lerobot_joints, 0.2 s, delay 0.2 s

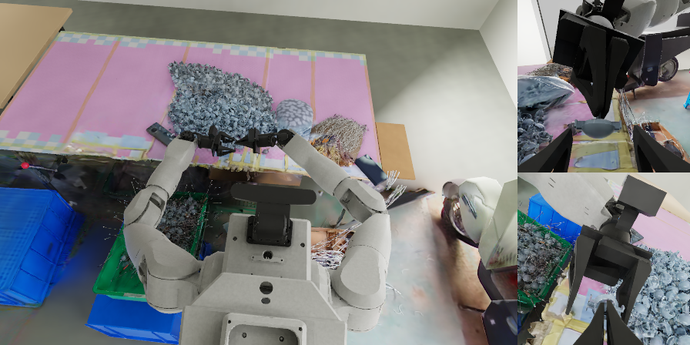R joints -58 -23 72 69 -32 13 45, 666 154 128, 0 96 -28, 91 11 40, 2. L joints 41 36 -42 -57 50 -15 85, 667 173 103, -5 -100 -1, -100 5 -8, 51. Camera -165 14 1214, 54 3 -84, 9 -100 2
{"right_j1.pos": -58.3, "right_j2.pos": -22.9, "right_j3.pos": 71.8, "right_j4.pos": 69.2, "right_j5.pos": -32.1, "right_j6.pos": 12.7, "right_j7.pos": 45.2, "right_grip.pos": 2, "left_j1.pos": 40.6, "left_j2.pos": 36.1, "left_j3.pos": -42.2, "left_j4.pos": -57.2, "left_j5.pos": 50.2, "left_j6.pos": -15.0, "left_j7.pos": 84.9, "left_grip.pos": 56}

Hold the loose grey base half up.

{"right_j1.pos": -58.3, "right_j2.pos": -22.9, "right_j3.pos": 71.8, "right_j4.pos": 69.2, "right_j5.pos": -32.1, "right_j6.pos": 12.7, "right_j7.pos": 45.1, "right_grip.pos": 0, "left_j1.pos": 40.6, "left_j2.pos": 36.3, "left_j3.pos": -42.0, "left_j4.pos": -58.0, "left_j5.pos": 50.5, "left_j6.pos": -14.7, "left_j7.pos": 84.2, "left_grip.pos": 57}
